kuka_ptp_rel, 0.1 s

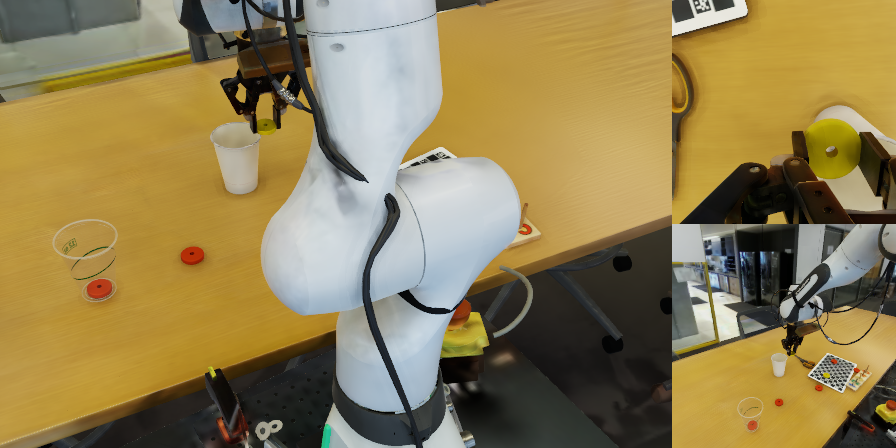R joints -3 17 -9 -121 5 141 -8, 578 -123 155, 3 0 -100, 13 99 1, 37. Camera -465 319 832, 69 -38 -62, -49 -87 -1

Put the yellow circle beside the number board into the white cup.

PTP_REL {A1 0.37, A2 1.61, A3 0.33, A4 1.99, A5 0.10, A6 -0.36, A7 0.61}
GRIP(0.6)
